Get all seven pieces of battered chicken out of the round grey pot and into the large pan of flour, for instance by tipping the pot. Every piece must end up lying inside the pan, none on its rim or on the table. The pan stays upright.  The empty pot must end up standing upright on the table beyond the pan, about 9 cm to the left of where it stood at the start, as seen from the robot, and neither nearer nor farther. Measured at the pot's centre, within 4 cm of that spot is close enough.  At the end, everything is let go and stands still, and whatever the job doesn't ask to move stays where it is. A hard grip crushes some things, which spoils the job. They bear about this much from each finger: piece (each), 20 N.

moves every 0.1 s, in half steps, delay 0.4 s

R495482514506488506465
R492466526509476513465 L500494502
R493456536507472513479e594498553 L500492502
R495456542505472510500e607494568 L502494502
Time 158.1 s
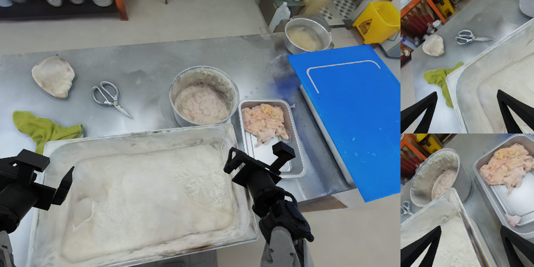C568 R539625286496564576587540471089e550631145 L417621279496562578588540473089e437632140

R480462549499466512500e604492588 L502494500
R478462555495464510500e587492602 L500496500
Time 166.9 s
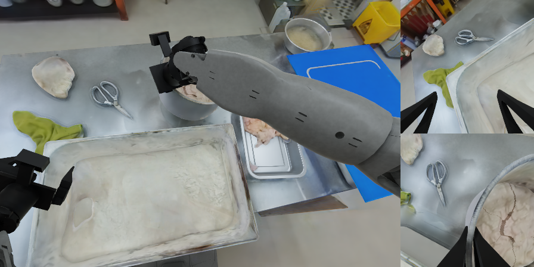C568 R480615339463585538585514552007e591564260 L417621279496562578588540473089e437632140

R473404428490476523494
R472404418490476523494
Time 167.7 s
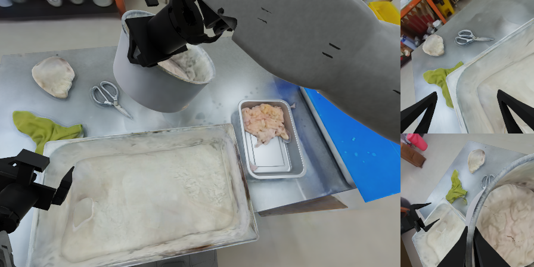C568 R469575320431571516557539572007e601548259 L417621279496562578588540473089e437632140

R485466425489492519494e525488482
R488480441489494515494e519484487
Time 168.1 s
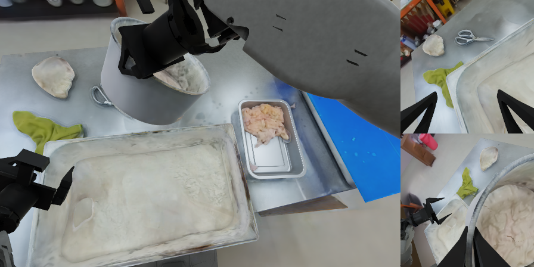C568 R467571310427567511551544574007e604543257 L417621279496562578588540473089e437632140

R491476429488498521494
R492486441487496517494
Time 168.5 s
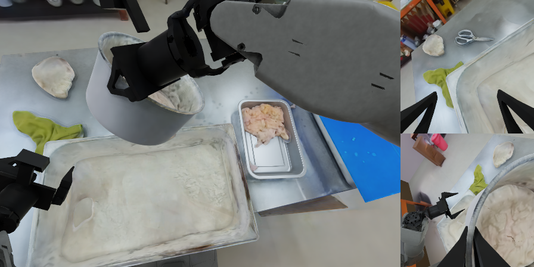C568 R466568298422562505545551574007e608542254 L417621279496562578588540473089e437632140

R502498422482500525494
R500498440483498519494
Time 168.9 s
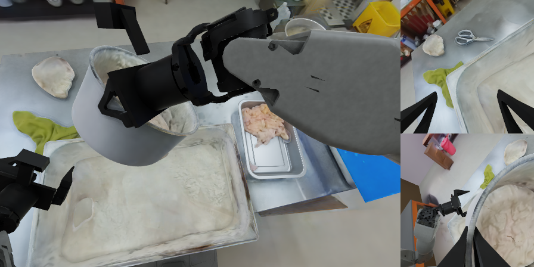C568 R465567287417555502540557572007e613544249 L417621279496562578588540473089e437632140

R515510431478502530494e539548439
R527522430474502530494e543552427
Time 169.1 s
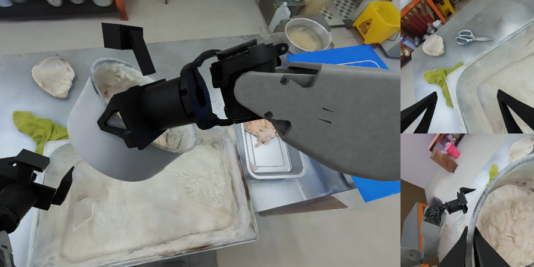C568 R466568280414551500537562569007e616546246 L417621279496562578588540473089e437632140

R531526434471506538494e548550415
R526516450475504534494e537532432
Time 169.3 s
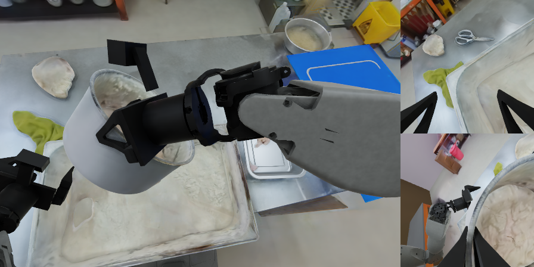C568 R466568276411546500534566567007e618548243 L417621279496562578588540473089e437632140

R537522455473504534494e540524425
R545522463473506540494
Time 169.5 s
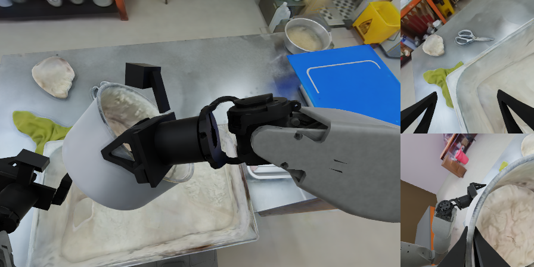C568 R468570270408540499530571564007e622551237 L417621279496562578588540473089e437632140

R552520470471506544494
R558522474471504542494
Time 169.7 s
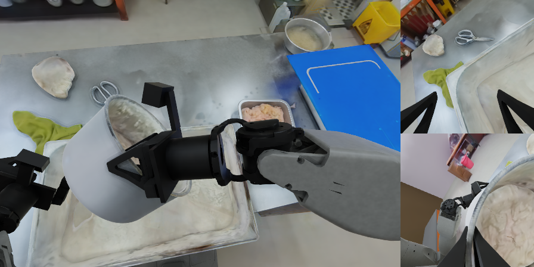C568 R470573266405531499525577559007e625555231 L417621279496562578588540473089e437632140

R559518486473502542494
R558510496475502542494
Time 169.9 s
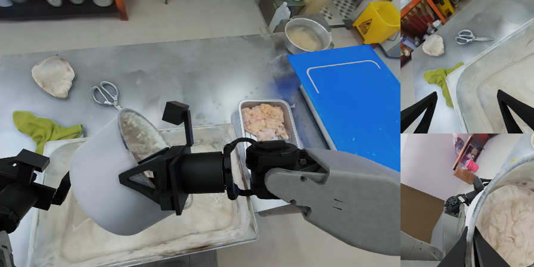C568 R474576262403522500518582554007e629557224 L417621279496562578588540473089e437632140

R556504500477500540494
R554498500477500540494
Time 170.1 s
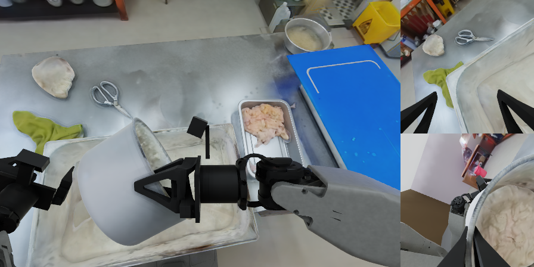C568 R480579260401510500509587547007e633558217 L417621279496562578588540473089e437632140

R552492502475498540494e504518472
R552490504475496542494e502520476
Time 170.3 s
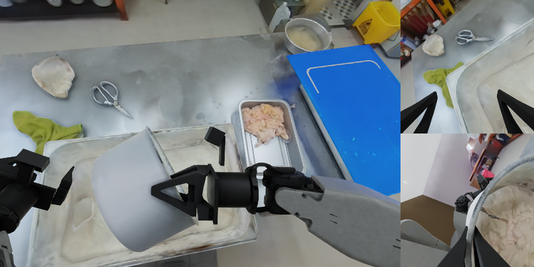C568 R485582259400500501500591542007e635558212 L417621279496562578588540473089e437632140

R556488504473494544494
R556492504473494542493
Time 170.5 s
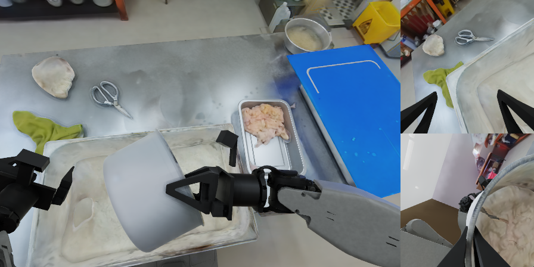C568 R491584260400491502492593537007e636558208 L417621279496562578588540473089e437632140

R550486506475492538493
R551476510475492542493
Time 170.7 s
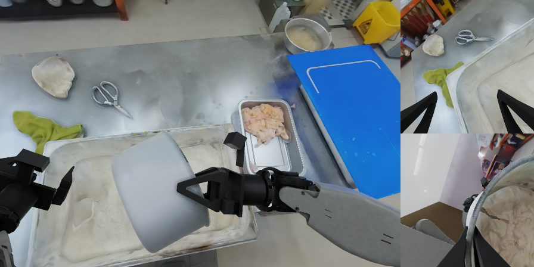C568 R495585261402482502484593533008e637559206 L417621279496562578588540473089e437632140

R547472511475492540493
R543482513475490534493
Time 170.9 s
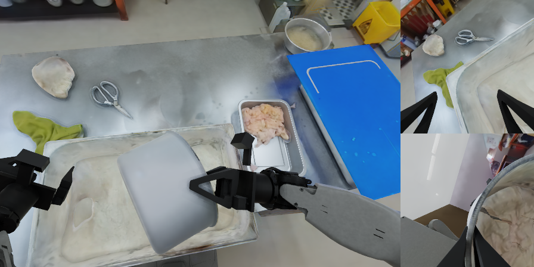C568 R500586262404473502474593526008e637560205 L417621279496562578588540473089e437632140

R529494508480494523493e495520492
R528490506480494523493e495520492
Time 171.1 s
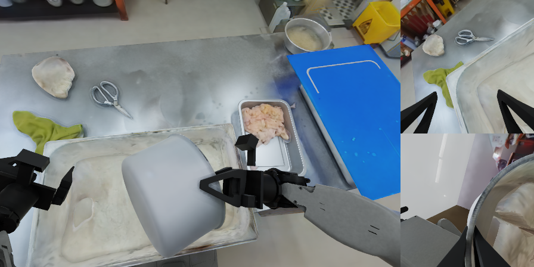C568 R505585262407464501465591520008e637561204 L417621279496562578588540473089e437632140

R528496502478492523493
R526502500478490521493
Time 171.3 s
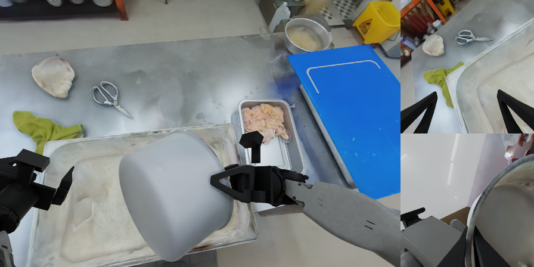C568 R508582263411454500455588514008e636562205 L417621279496562578588540473089e437632140

R518502503483496515493
R524488506480492521493
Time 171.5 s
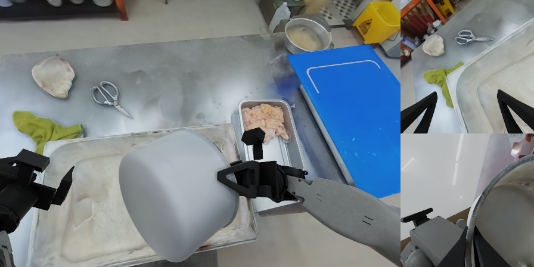C568 R511580265414449499450586511008e636563204 L417621279496562578588540473089e437632140

R531480508476486526493
R526486508480490521493
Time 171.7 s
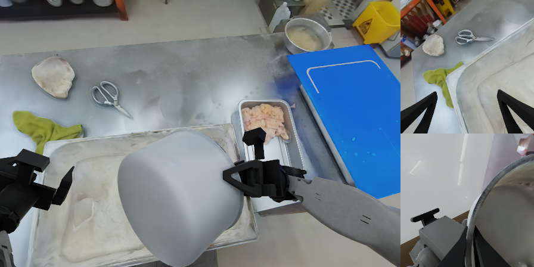C568 R512580265416446499446584505008e636564204 L417621279496562578588540473089e437632140

R514496507487498513493
R510500505489500509493
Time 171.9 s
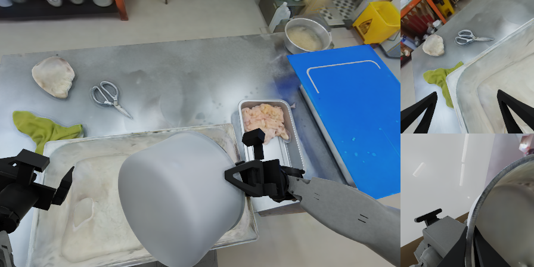C568 R513580265418443498443582502008e635564204 L417621279496562578588540473089e437632140

R510502505489500509493
R510502505489502509493
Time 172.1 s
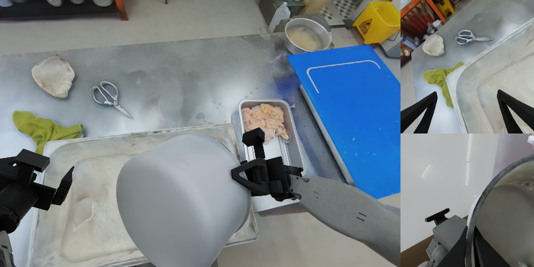C568 R516578265421439497439579495008e635565205 L417621279496562578588540473089e437632140

R510500505489502509493
R508502501492500505493
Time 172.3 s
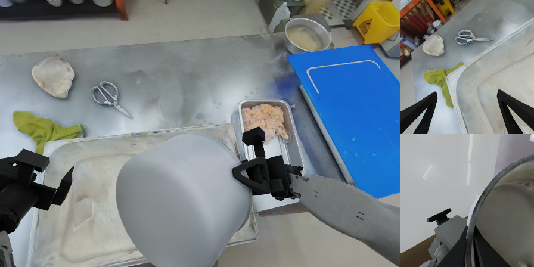C568 R516578265422438497438578494008e635565205 L417621279496562578588540473089e437632140

R504502498
hold
hold
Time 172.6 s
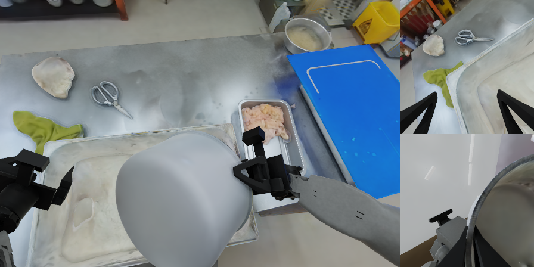C568 R516577266423437498437577493008e635565205 L417621279496562578588540473089e437632140

hold
hold
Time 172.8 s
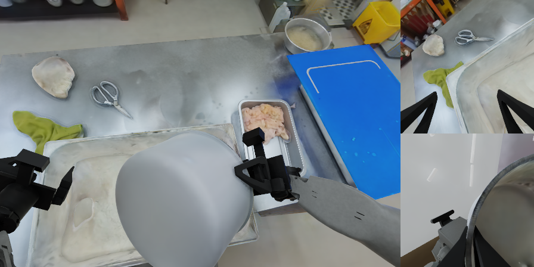C568 R517578266423436499436576492008e635565205 L417621279496562578588540473089e437632140

hold
R486484521511492491493
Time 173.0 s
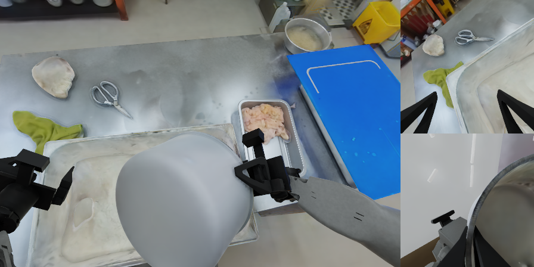C568 R517578266424435500436576491008e635565205 L417621279496562578588540473089e437632140

R473470542519486481493
R462454559530488474493
R461442565532492476493
R458446557532496474493
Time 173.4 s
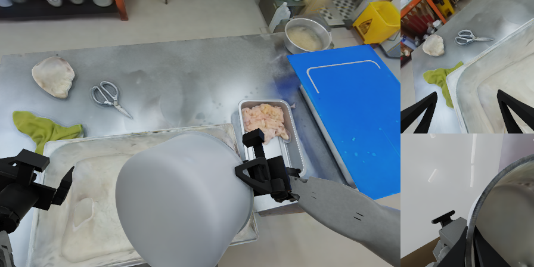C568 R517578266423436499436576490008e635565205 L417621279496562578588540473089e437632140

R456452555530502474493
R458456555530504476493
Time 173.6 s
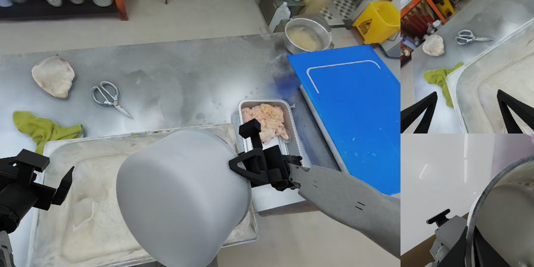C568 R514575270418443491444582493008e634565209 L417621279496562578588540473089e437632140

R460456559530506478493
R473470540519504485493
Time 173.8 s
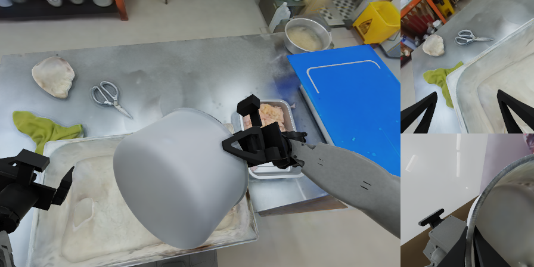C568 R510570276414452483451587500008e632564214 L417621279496562578588540473089e437632140

R473474540519506485493
R468478548524508478493
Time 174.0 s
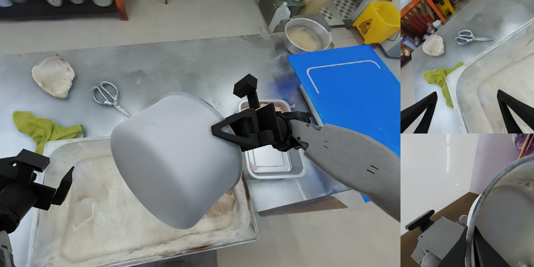C568 R505567281410463479460591509008e630563218 L417621279496562578588540473089e437632140

R461480561528510472493e480470549
R463470566530510476493e478466553
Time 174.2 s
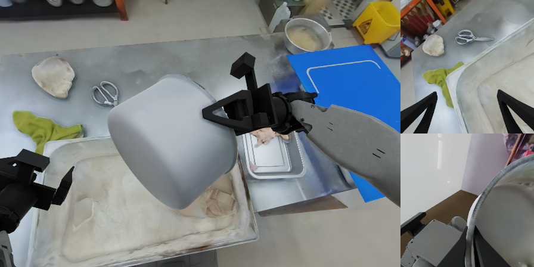C568 R502563286407471477467593518008e629562222 L417621279496562578588540473089e437632140

R463478570530512474493
R463486570532512472493
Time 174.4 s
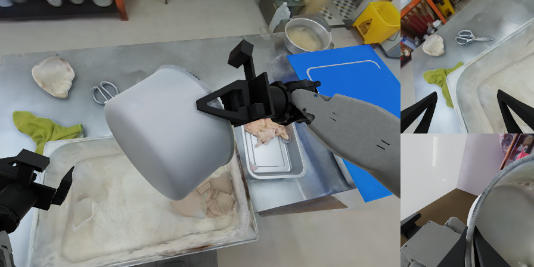C568 R499563289405479477474594523008e627561225 L417621279496562578588540473089e437632140

R467496564528510474493
R469508562528510472493
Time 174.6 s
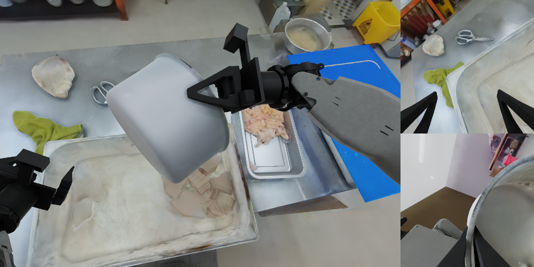C568 R496562294403490478483593532008e625559229 L417621279496562578588540473089e437632140

R472514560526510472493
R474520560526510470493
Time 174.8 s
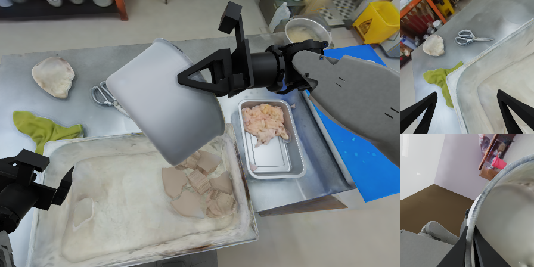C568 R492561300402502481494591541008e623556234 L417621279496562578588540473089e437632140

R474528556526510470493e475466538
R474532554526510470493e475462538
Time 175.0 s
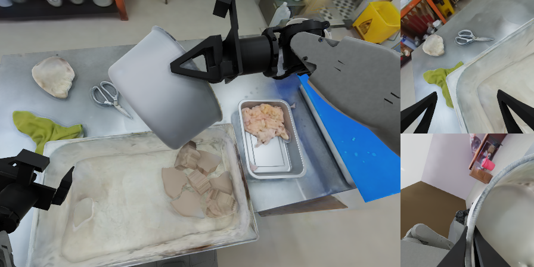C568 R490562306402513485504587550008e620555238 L417621279496562578588540473089e437632140

R478530559528512468493
R476528556528512470493
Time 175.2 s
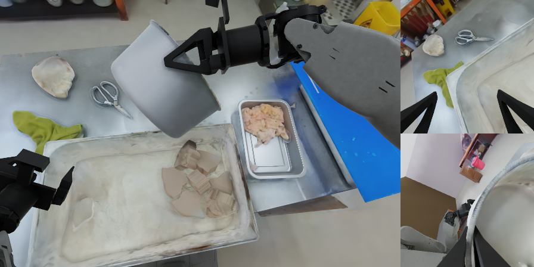C568 R487565311404525489514581557008e618554241 L417621279496562578588540473089e437632140

R476536552526514472493
R477550546524514470493
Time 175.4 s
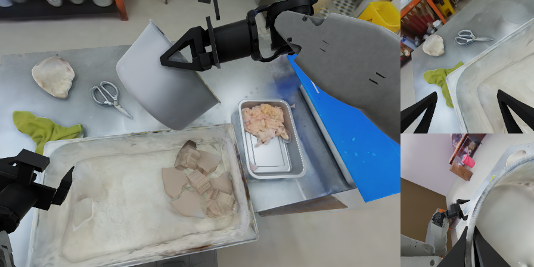C568 R485570315407536493524575561008e615552245 L417621279496562578588540473089e437632140

R477558542522512468493e467480534
R475556540522514468493e465476536
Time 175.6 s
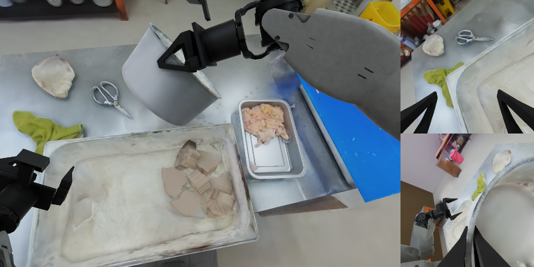C568 R483575319412547499534566566008e613549248 L417621279496562578588540473089e437632140

R483518535519510481493
R481510535519510485493
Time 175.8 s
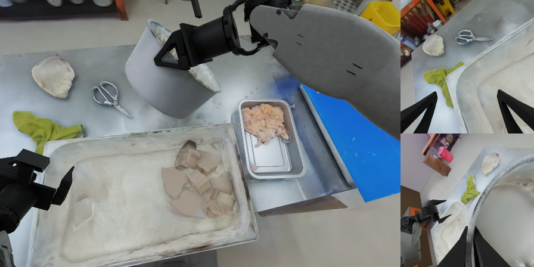C568 R481580323417555506543557570008e610549251 L417621279496562578588540473089e437632140

R485536539520514475494
R492538533518512477494
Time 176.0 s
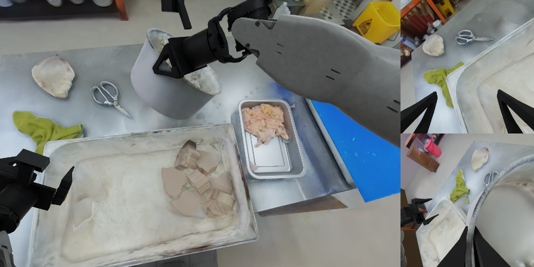C568 R479589325425565512552548570008e607548253 L417621279496562578588540473089e437632140

R478538521513510481494
R480546531518516475494
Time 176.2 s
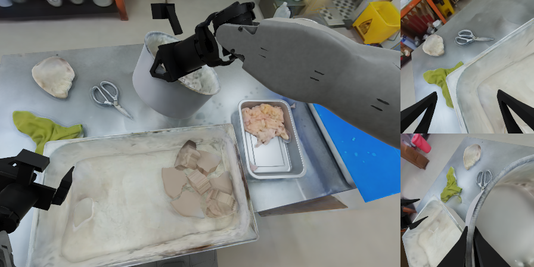C568 R477591327429568516556542571008e604547256 L417621279496562578588540473089e437632140

R488538531518514477494
R480542521511512481494
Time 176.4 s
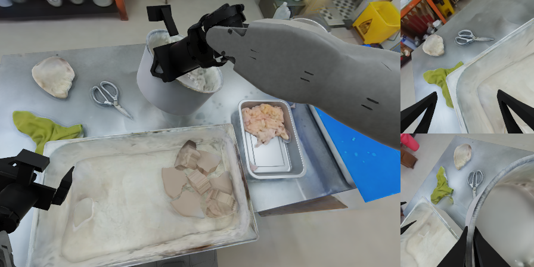C568 R476596329436573523563533570007e602547258 L417621279496562578588540473089e437632140

R484552527514518475494
R490542529516516477494
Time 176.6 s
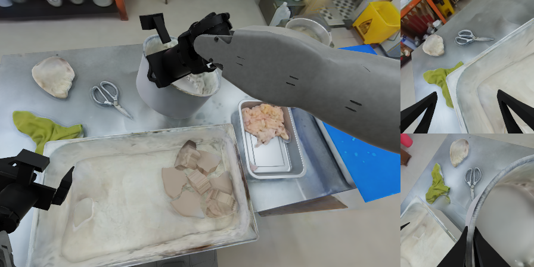C568 R474600330441576527567527569007e599548260 L417621279496562578588540473089e437632140

R480546521511514481494e453538515
R482552521512518477494e443546514
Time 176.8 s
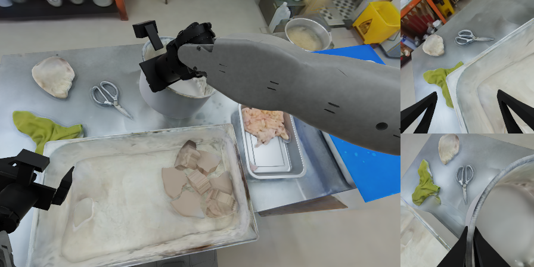C568 R472605331448580531571520568007e595549262 L417621279496562578588540473089e437632140

R490554525512516477494
R485560513507514480494
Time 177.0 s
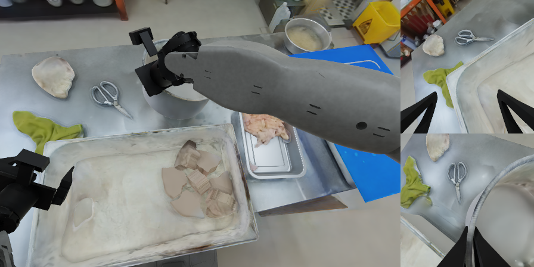C568 R471611333457583536576512564007e591551264 L417621279496562578588540473089e437632140

R487558517509518481494
R490556525514518479494
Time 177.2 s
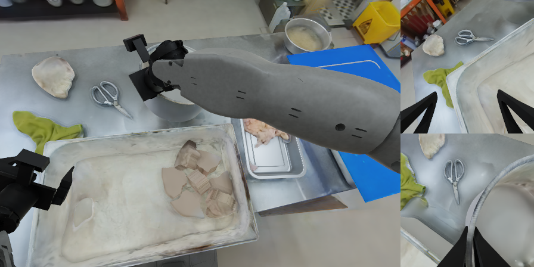C568 R469615333463584540579506561007e586554265 L417621279496562578588540473089e437632140

R491534517509510485494
R499528514507508490494
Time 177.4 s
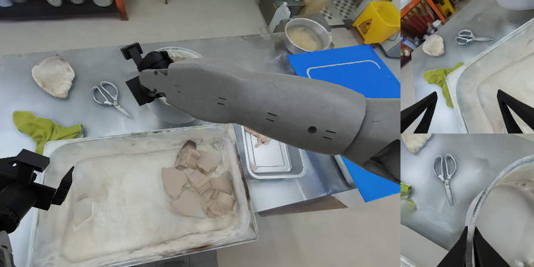C568 R467622333471586541582500558007e581558267 L417620279496562578588540473089e437632140

R507524521509508493494e482526495
R514526527511508491494e484528493
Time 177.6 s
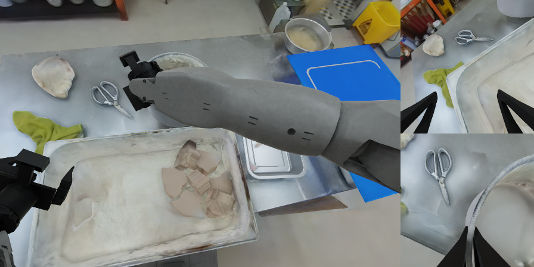C568 R466628334478587544585494553007e576561268 L417620279496562578588540473089e437632140

R515526521509508491494
R511520517507506490494
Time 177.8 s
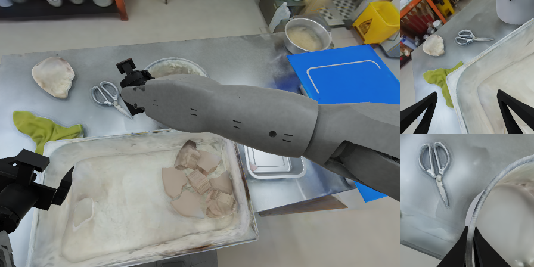C568 R463633333481588544585492552007e572564268 L417620279496562578588540473089e437632140

R509510519509504493494
R507506519508504495494
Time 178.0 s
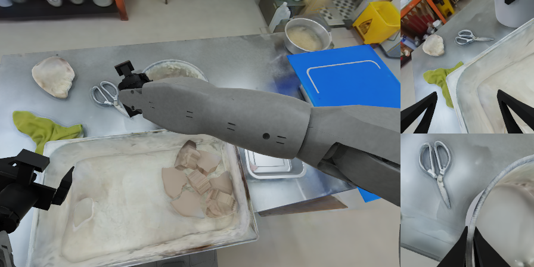C568 R463636334482587545586491551007e570566268 L417620279496562578588540473089e437632140

R511510517508504495494
R511514515506506494494
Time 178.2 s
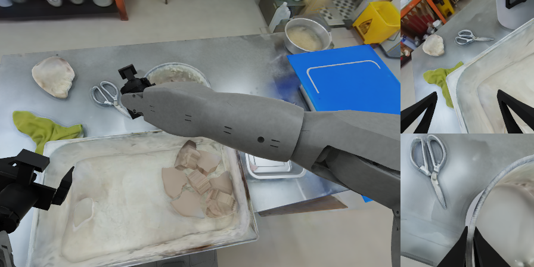C568 R464639334485588545586489549007e569568267 L417620279496562578588540473089e437632140

R511514515507506492494
R511512513504504494494
